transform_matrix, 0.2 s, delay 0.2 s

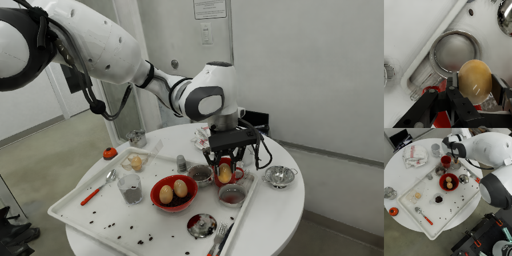R 692 -223 129, -2 1 -100, -67 74 2, 41. Camera 154 -534 620, 70 54 -46, 55 -82 -13
matrix: -0.741 -0.671 -0.017 0.692 -0.672 0.741 0.010 -0.223 0.006 0.019 -1.000 0.129; gripper: 0.041

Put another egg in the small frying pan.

matrix: -0.742 -0.671 -0.008 0.699 -0.671 0.742 0.001 -0.235 0.005 0.007 -1.000 0.110; gripper: 0.001
